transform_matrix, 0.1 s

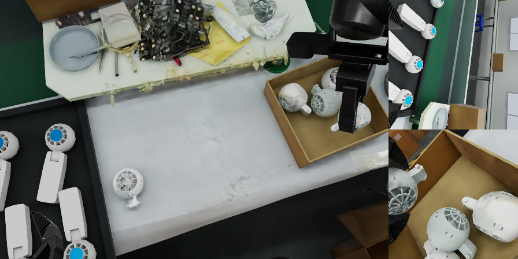R 259 -405 92, -47 13 -87, 37 -87 -33, 61. L 474 224 200, 94 -14 -30, -14 -99 2, 94. Camera 233 21 889, 24 -19 -95, -61 -79 0
right matrix: 0.800 0.372 -0.471 0.259 0.479 -0.869 0.128 -0.405 -0.361 -0.328 -0.873 0.092; gripper: 0.061
left matrix: 0.299 -0.143 0.943 0.474 -0.028 -0.990 -0.141 0.224 0.954 0.015 -0.300 0.200; gripper: 0.094

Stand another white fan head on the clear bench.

right matrix: 0.799 0.373 -0.472 0.260 0.480 -0.868 0.126 -0.400 -0.363 -0.327 -0.872 0.105; gripper: 0.048
